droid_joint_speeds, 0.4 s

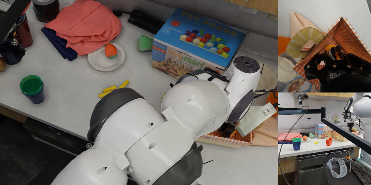R joints -19 38 12 -100 -18 139 -72, 658 -105 38, 1 -8 -100, -97 24 -3, 46. Camera 66 -216 1060, 42 36 -84, 66 -76 0

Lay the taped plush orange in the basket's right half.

[0.00, 0.00, 0.00, 0.00, 0.00, 0.00, 0.00, 0.87]
